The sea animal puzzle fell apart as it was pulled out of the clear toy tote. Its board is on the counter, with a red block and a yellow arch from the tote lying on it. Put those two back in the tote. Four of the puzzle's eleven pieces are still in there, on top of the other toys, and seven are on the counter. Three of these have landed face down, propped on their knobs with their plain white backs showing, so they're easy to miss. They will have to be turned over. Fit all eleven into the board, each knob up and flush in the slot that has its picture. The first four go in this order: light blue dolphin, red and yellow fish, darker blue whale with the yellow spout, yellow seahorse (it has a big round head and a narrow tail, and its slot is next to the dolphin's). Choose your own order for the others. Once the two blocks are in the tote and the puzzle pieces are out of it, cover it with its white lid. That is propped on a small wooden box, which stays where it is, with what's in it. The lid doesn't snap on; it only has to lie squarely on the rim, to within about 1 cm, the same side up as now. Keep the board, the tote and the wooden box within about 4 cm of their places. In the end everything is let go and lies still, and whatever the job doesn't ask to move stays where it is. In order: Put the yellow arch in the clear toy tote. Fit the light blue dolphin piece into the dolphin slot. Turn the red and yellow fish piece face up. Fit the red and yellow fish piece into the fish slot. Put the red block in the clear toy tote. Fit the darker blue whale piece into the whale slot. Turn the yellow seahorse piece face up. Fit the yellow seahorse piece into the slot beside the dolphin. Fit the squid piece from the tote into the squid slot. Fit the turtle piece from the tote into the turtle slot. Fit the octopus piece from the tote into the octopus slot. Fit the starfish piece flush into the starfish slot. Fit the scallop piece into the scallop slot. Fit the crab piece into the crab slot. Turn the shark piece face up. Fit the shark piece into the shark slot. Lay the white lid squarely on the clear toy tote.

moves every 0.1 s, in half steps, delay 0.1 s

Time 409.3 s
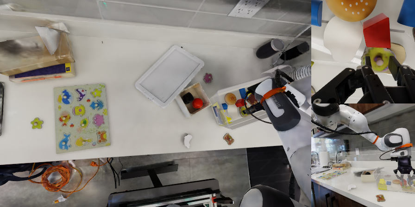C576 R652667271504599487591502541032e574555200

R500502500500500500468
R500500500500500500468
R500498500500500500472
R500500500500500500483
R500500500500500500489
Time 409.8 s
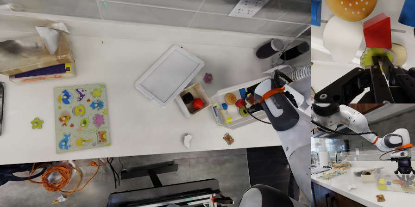C576 R652668271504599487591502541011e574555200

R500500500500500500489
R500500500500500500489
hold
R499480504
R497458506
R484414512500494500490
R468370515499488501490
R428346511496470502490
R395338503493456502490
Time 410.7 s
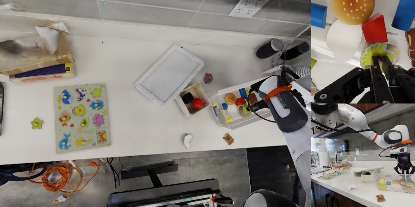C576 R650659275504599489590501545011e572551197

R355362494493440502490
R329390481492430503490
R311428468492420503490
R305452460492416503490
R304472456492412503490
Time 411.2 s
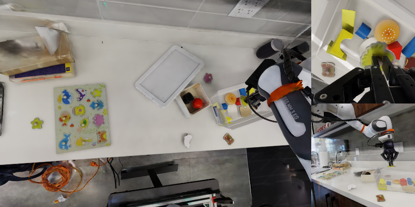C576 R624638280508599491564502576011e563538185

R309482458494410500490
R312494461496410499490
R317500462497410500490
R318508463497408500490
R322512464499408499490
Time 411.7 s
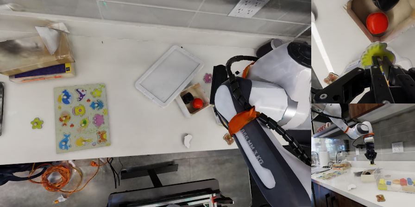C576 R586636277510599492512506599011e556529172

R325516467498408496490
R328520470498410496490
R330522471498410496490
R333522474498410496490
R334522478498410493490
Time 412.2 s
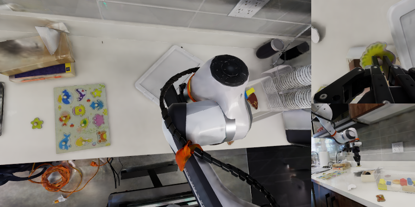C576 R549641274512599498455507589011e551527165

R335520481498410493490
R335522484498410493490
R334526488498410493490
R334530494500410492490
R333532498500410492490
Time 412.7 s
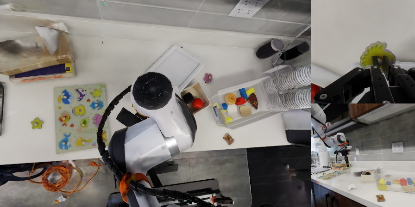C576 R514645269512599504414508550011e544527165

R330532504501410490490
R326530511502410491490
R324532514502410491490
R322532515502410491490
R323534518502410491490
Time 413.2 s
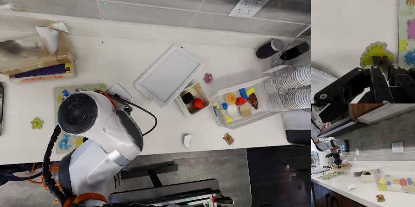C576 R480650265509599511401509494011e535531170

R321534520504410490490
R333536522504418490490
R344540524505424491490
R378552528504440493490
R406564534504454493490
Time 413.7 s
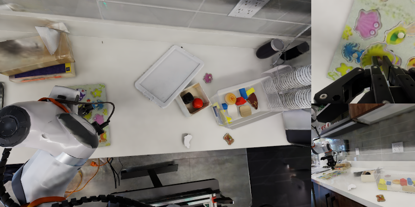C576 R448656263503599515418511444011e524539178

R444564536505472494490
R471560536504484496490
R486540531504492496490
R493520526504496496490
R497504524505498494490
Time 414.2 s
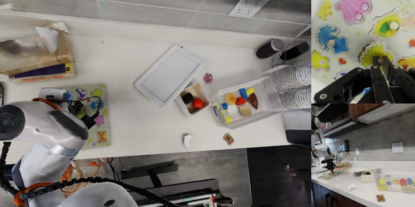C576 R439666265501599515428511432011e518547185

R500498521507498495490
R501498520505498494490
R502500515504498496490
R502502513
R502504510
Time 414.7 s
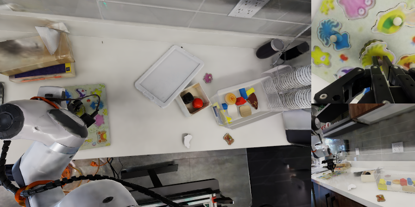C576 R439666267502599517429513431011e517548185

R502504504
hold
hold
R503498497
R503496497
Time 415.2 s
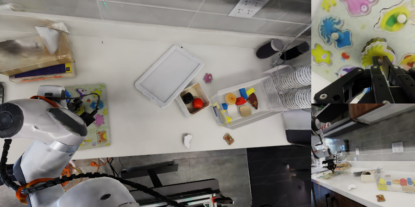C576 R438666268502598518429514431011e517549186

R504496498
R503498497
R503498497
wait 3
R503504497503502500490
R504510498
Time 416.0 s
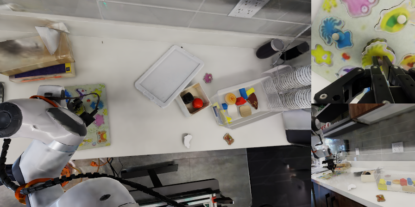C576 R439666268503598517429514431011e516549186

R504518498
R503524497
R503524497
R501518499
R499512499
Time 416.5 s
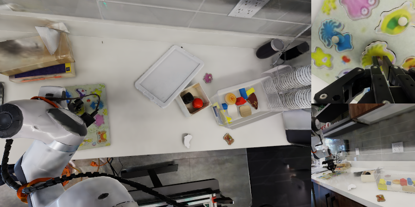C576 R439668268504598517428515432011e516549186

R497508500
R497508500
R497508500
R497508500
R497506500
R497504500
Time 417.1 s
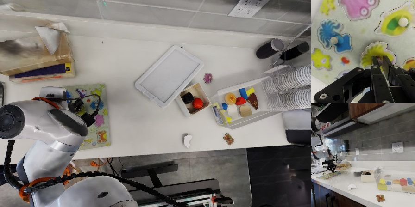C576 R439669268504598518428515432011e516549186

R496502499
R494500497
R493498496
R494498497
R497500497
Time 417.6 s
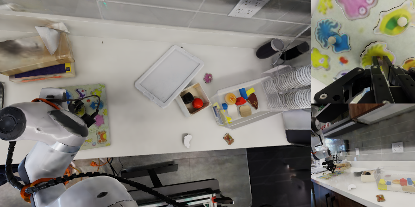C576 R438669268503598519429515432011e516550186

hold
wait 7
R500498500500500500515
R500498500500500500515
R500498500500500500515
R500498500500500500506
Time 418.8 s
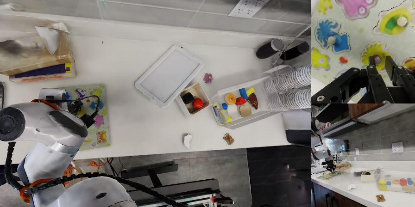C576 R438669267503598519429515432023e515549186

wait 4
R500484497
R500468494
R484446485499504501500
R469430478496506502500
R431430460489516501500
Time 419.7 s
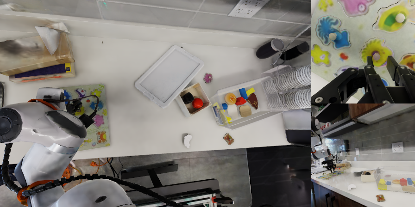C576 R437666267502598520428515432026e515549185

R399438447482524500500
R368450441477530501500
R350464443475532504500
R349478453476532506505
R358488464476530506505
